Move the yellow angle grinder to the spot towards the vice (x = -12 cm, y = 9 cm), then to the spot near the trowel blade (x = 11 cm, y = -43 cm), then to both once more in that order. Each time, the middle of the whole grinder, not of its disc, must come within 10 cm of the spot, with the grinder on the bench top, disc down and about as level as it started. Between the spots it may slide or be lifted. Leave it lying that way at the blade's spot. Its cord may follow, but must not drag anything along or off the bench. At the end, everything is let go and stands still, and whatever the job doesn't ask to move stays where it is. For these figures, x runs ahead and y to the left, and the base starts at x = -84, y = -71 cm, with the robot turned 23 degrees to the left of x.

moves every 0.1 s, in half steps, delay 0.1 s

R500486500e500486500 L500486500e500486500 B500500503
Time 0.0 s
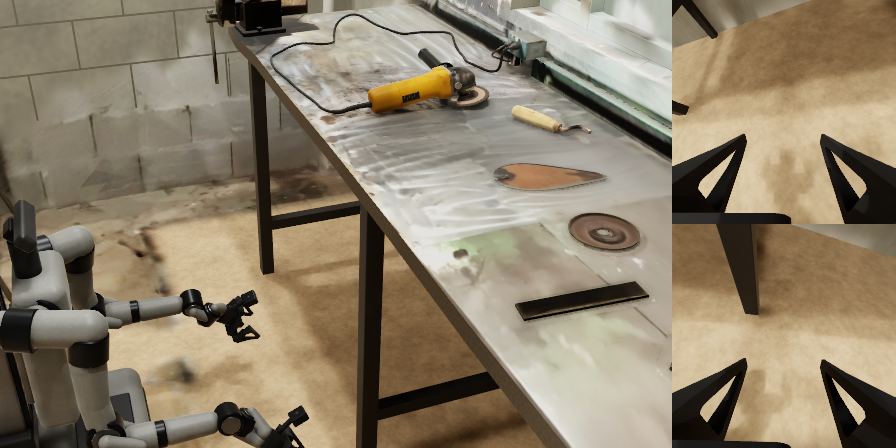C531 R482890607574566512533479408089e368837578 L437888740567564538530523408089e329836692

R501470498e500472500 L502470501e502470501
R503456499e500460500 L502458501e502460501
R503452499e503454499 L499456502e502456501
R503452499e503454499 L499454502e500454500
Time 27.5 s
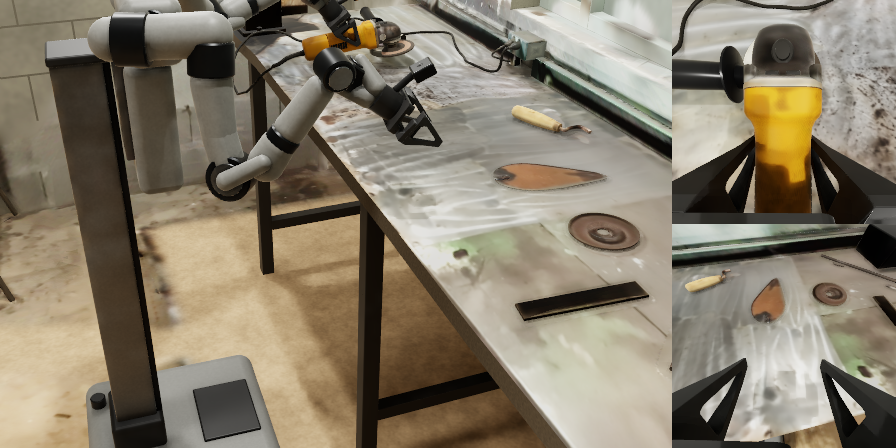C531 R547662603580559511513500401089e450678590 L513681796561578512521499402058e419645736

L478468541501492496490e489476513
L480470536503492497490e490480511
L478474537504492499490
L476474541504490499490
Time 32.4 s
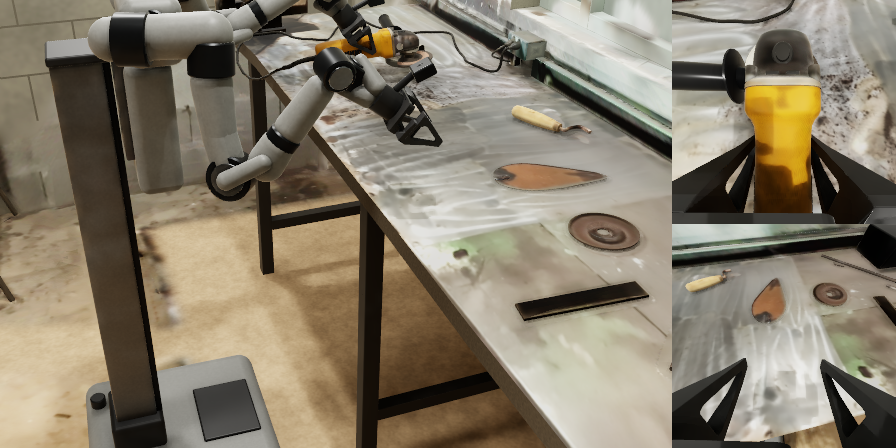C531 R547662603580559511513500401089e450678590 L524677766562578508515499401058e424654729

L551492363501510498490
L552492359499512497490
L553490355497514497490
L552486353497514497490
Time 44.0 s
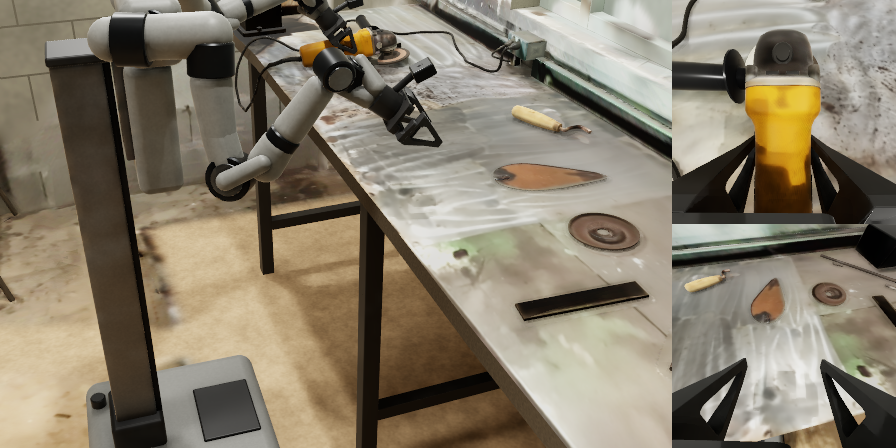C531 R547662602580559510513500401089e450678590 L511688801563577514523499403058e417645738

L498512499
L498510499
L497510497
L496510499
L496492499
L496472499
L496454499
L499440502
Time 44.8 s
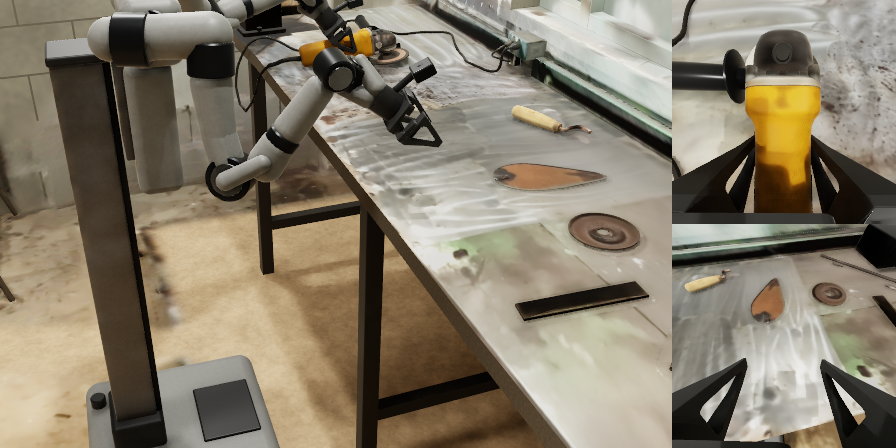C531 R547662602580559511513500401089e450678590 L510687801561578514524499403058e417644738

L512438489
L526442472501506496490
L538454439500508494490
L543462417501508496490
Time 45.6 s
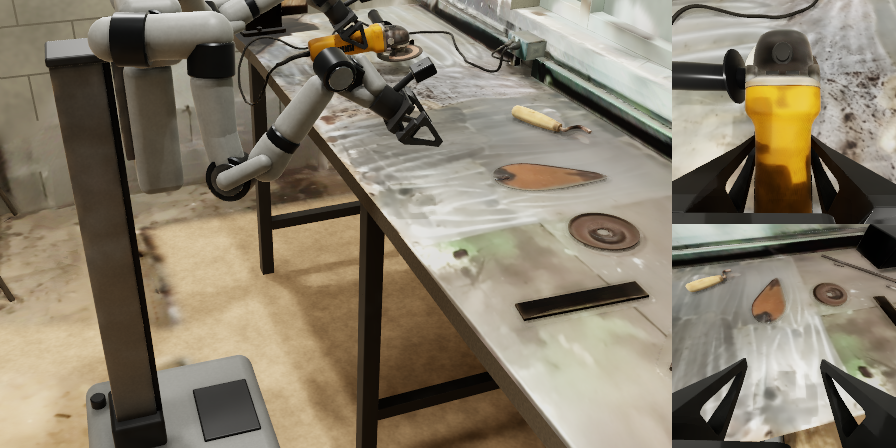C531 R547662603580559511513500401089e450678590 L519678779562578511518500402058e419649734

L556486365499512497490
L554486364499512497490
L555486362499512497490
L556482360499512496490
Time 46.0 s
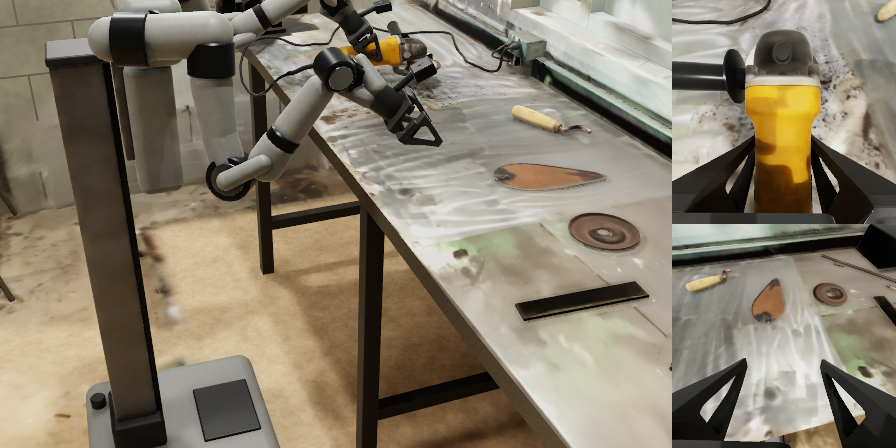C531 R547662603580559511513500401089e450678590 L528678754561579507512499401058e426655726

L554482358499512496490
L554478353499512496490
L552480351499514496490e544506441
L551480348497514495490e543502438
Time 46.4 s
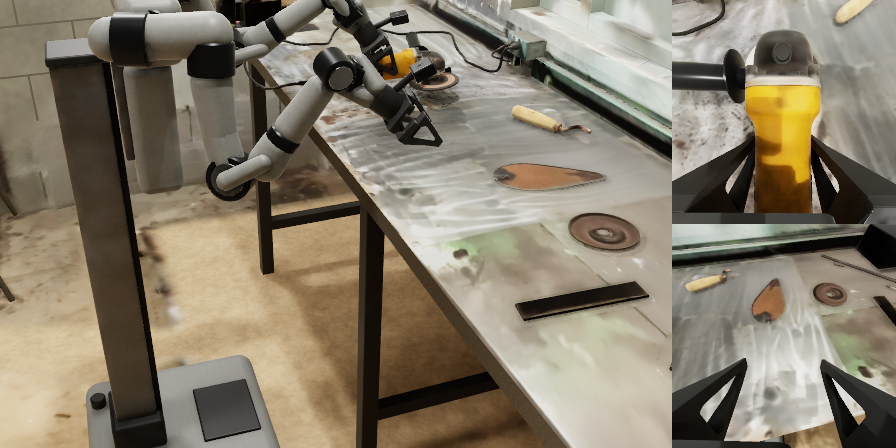C531 R547662603580559511513500401089e450678590 L537679730562579504507500400058e434659715

L551480348497514495490
L551476348497514495490
L548474343497514495490
L547474341496514494490
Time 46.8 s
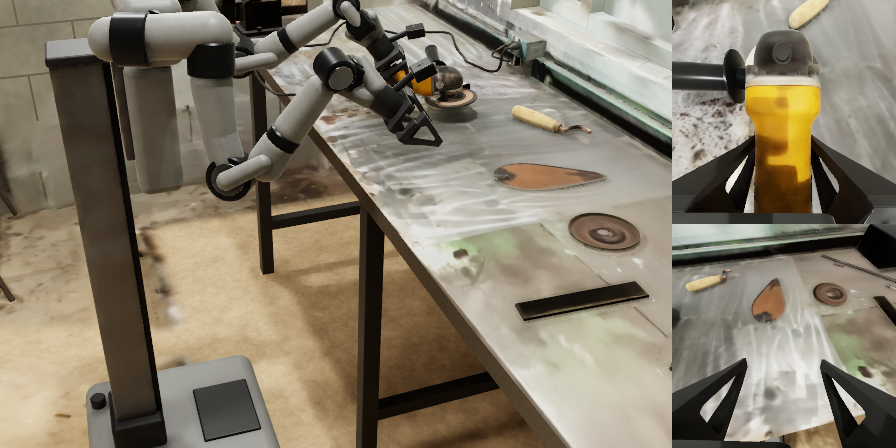C531 R547662603580559511513500401089e450678590 L544679706561579500500500400058e441659703

L545472347496514492490
L542472350496514492490
L534474370497512495490
L529474385496512494490
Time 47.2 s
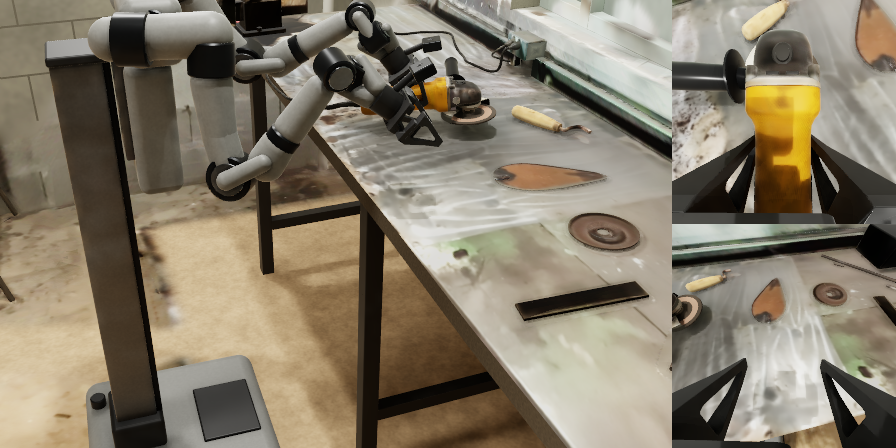C531 R547662603580559511513500401089e450678590 L551679683561579497495500400058e447658691

L522470413496510492490e516486444
L518466430498508493490e512490449
L510466444496506494490
L504472447493508496490
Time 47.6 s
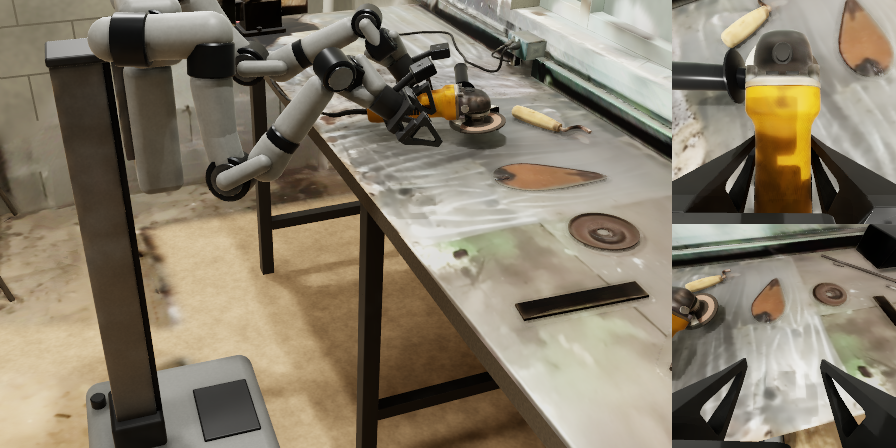C531 R547662603580559511513500401089e450678590 L555679675562579497493501400058e450656683

L503474457495508496490
L503474459497508497490
L505472459497508495490
L505472459496508494490
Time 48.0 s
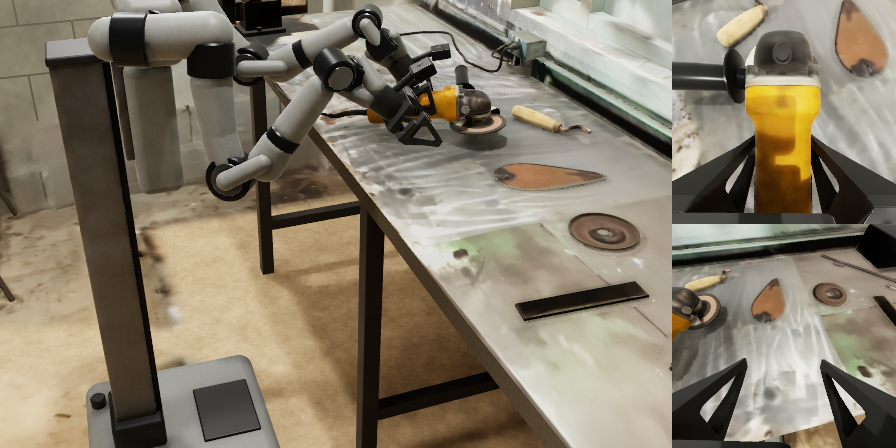C531 R547662603580559511513500401089e450678590 L554680673561579496493500400058e450656682

L505472466496506494490
L505478478497504495490
L501488490
L501496498
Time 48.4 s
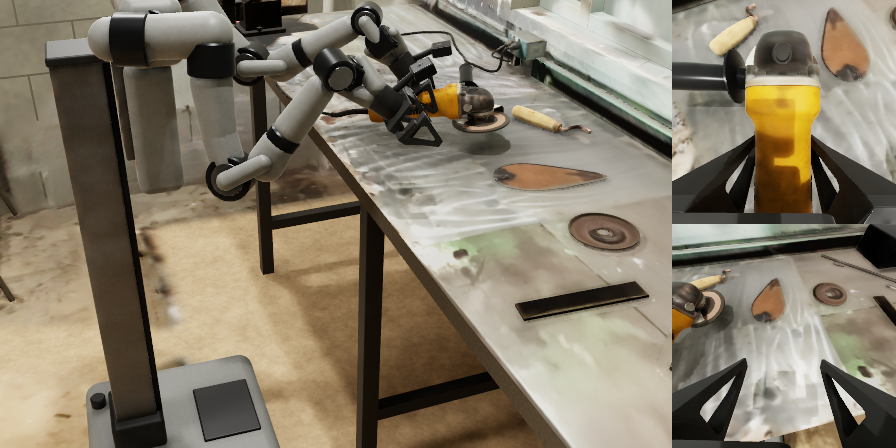C531 R547662603580559511513500401089e450678590 L555676669563577493490499401058e450656681

hold
hold
L500518500
L500536500
L498544499
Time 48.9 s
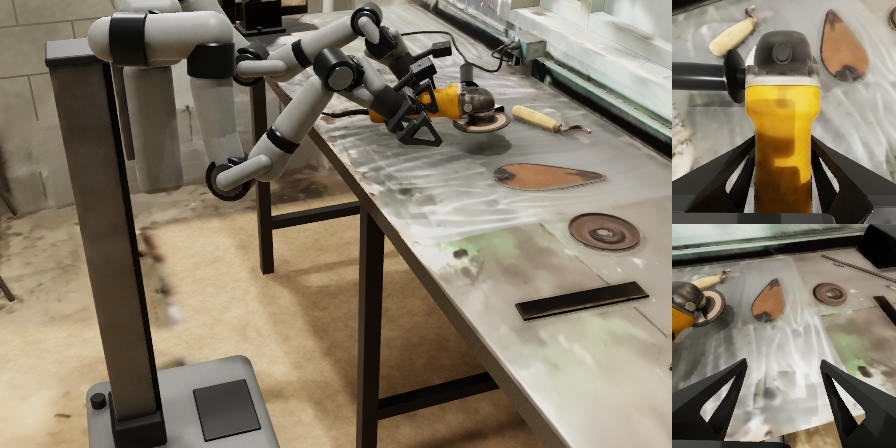C531 R547662603580559511513500401089e450678590 L555677668564577492490499401058e450656681

L495546503
L497538503
L499530502
L500518500
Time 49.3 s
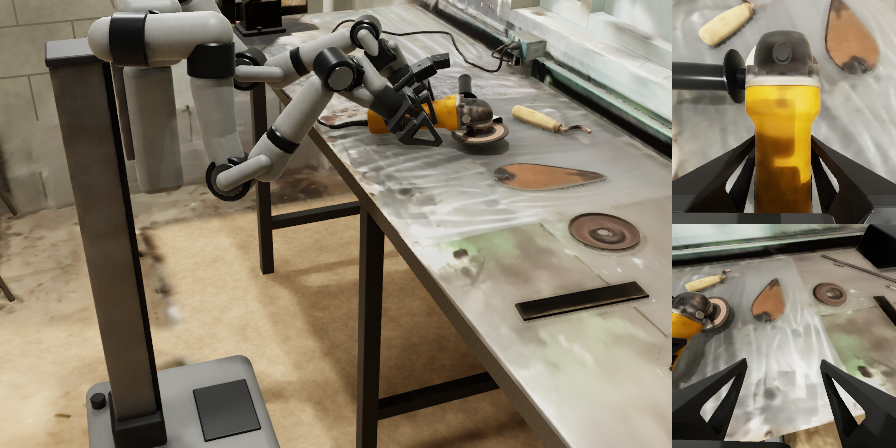C531 R547662603580559511513500401089e450678590 L555684669563577493490499401058e448659681

L499516502e497504489
L499516502e495504488
L499516497
L500510494
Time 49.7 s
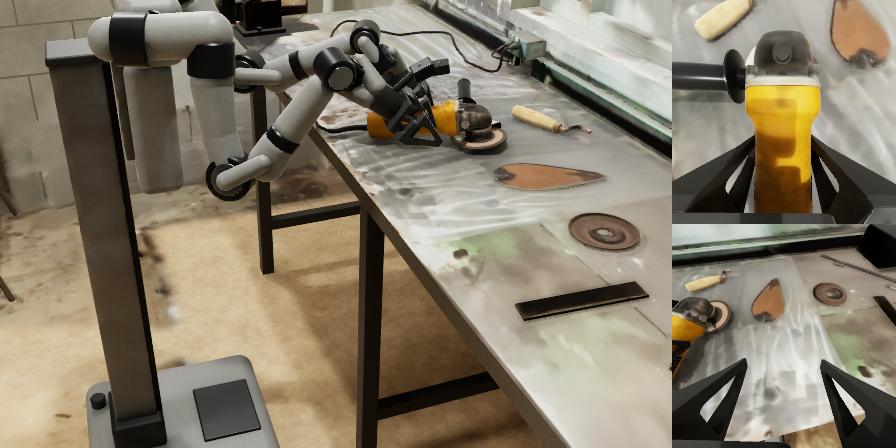C531 R547662603580559511513500401089e450678590 L555687670563577494490500401058e448660680

L502510494
L500514494
L500512494
L497512495
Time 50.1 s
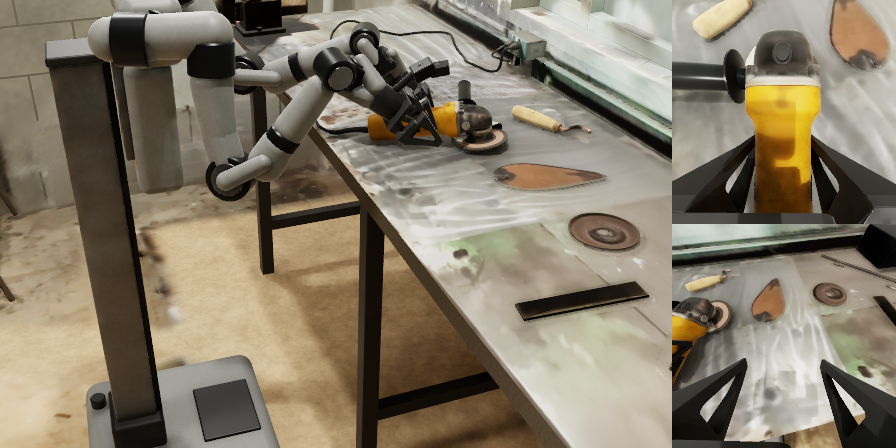C531 R547662603580559511513500401089e450678590 L555688669564577493490499401058e447660680

L497512495
L497512495
L497512495
L497512495
L497510495
L497510497
L496510499
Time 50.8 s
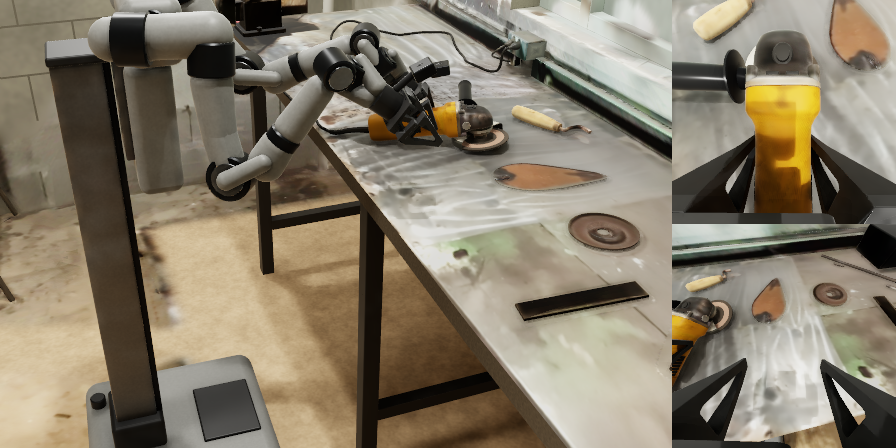C531 R547662603580559511513500401089e450678590 L556688669564576493490499401058e447660680

L496510499
L496510501499500504532
L496510501499500504532
L493512502501498504530
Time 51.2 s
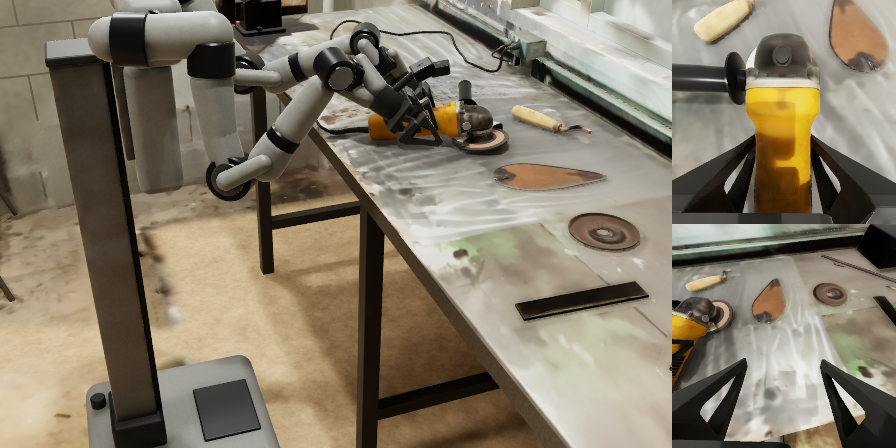C531 R547662603580559511513500401089e450678590 L557685668566574493490500401070e447660680

L475548511502498513510
L474558515501498515500
L481540513501498511500
L492516506
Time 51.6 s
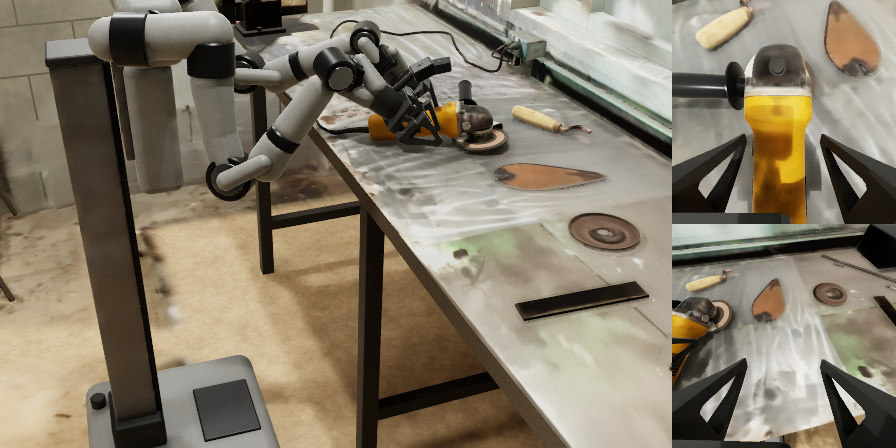C531 R547662603580559511513500401089e450678590 L556686668565575493489499401089e447660680

L495474503499500496500
L495444503499500489500
L497402503499500479500
L494384500498500472500
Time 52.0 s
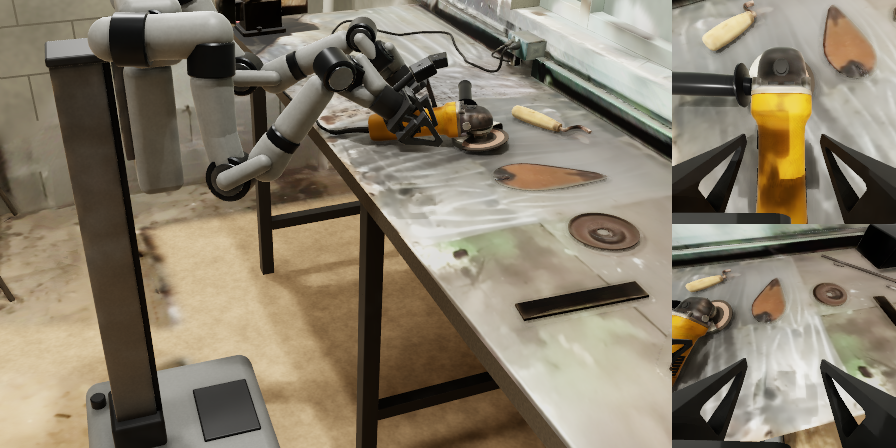C531 R547662603580559511513500401089e450678590 L555680668568573492490499401089e446661680

L492390504498498474500
L492412504498498480500
L495454503499500489500
L498480499
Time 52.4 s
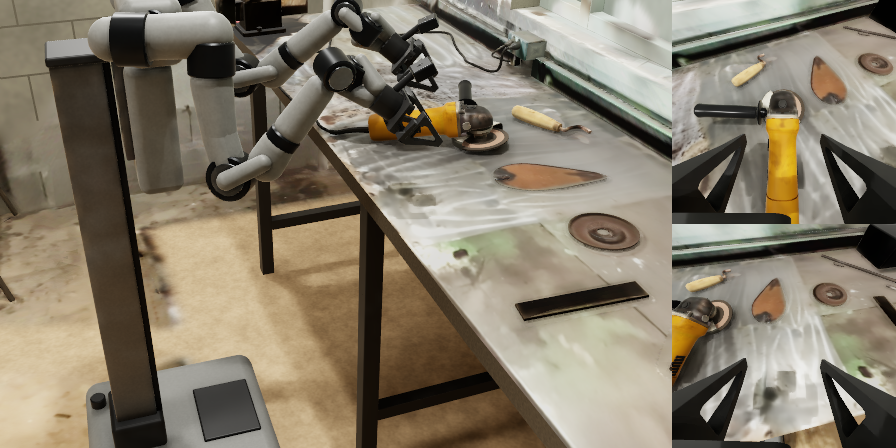C531 R547662603580559511513500401089e450678590 L554661669579561491490499401089e446662680

hold
hold
hold
hold
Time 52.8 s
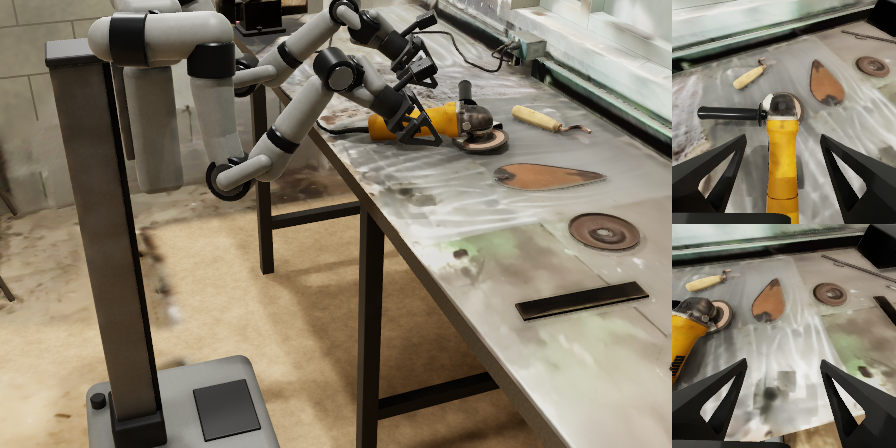C531 R547662603580559511513500401089e450678590 L554660669579560491490499401089e446662681

hold
L500496500
L500496500
hold
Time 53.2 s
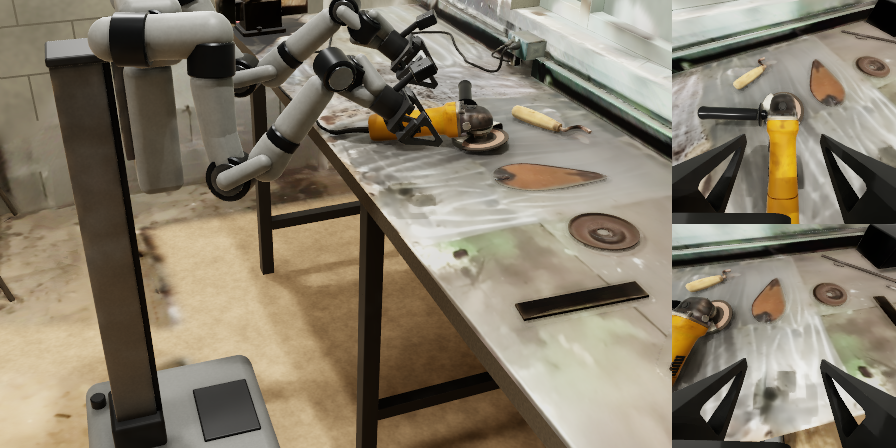C531 R547662603580559511513500401089e450678590 L554660669580560491490499401089e446662681

hold
hold
hold
hold
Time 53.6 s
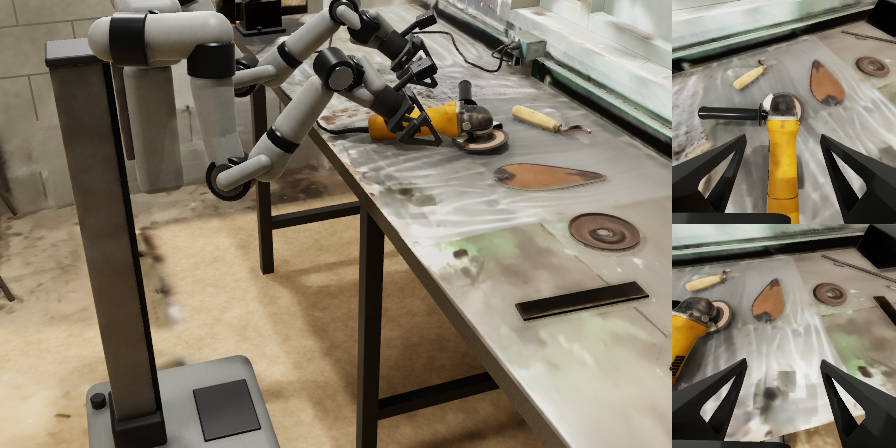C531 R547662603580559511513500401089e450678590 L554660669580560491490499401089e446662681

hold
hold
hold
hold
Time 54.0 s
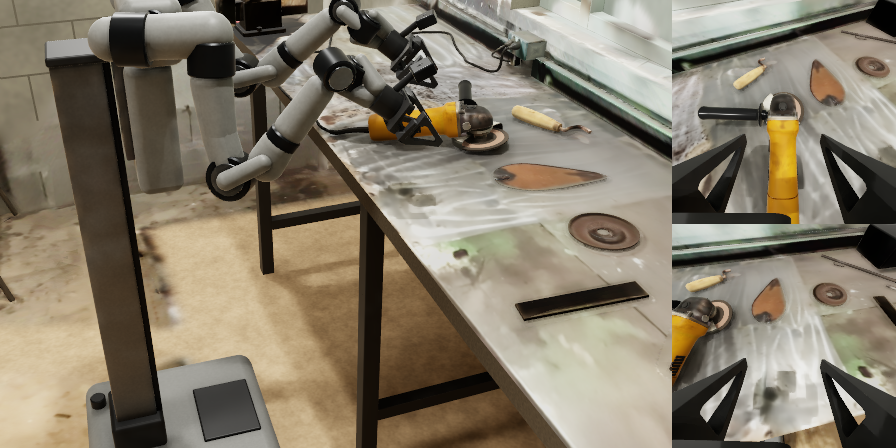C531 R547662603580559511513500401089e450678590 L554660669580560491490499401089e446662681

done
